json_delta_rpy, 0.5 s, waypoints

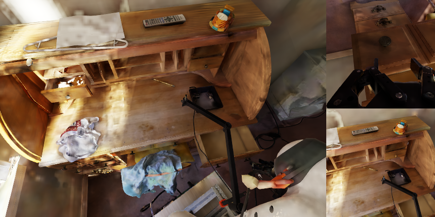R 524 37 142, 4 62 -78, -90 35 24, 62. Camera 3 179 1026, 26 42 -87, 85 -53 0

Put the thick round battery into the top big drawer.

{"arm": {"position": {"x": -8.4, "y": 112.5, "z": 92.6}, "rotation": {"roll": -13.5, "pitch": 3.5, "yaw": 4.8}, "grip": 0.50}}
